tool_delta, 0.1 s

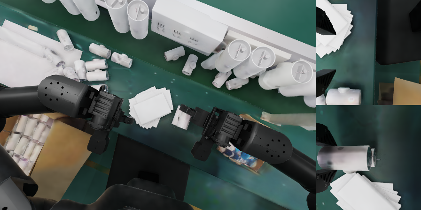R 129 679 31, -19 95 26, -90 -27 35, 44. L -155 649 6, 1 100 0, -93 1 36, 69. Camera 764, 0 100 8, 100 0 0

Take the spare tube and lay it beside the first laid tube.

R497487495502499499456 L505512504495500500501
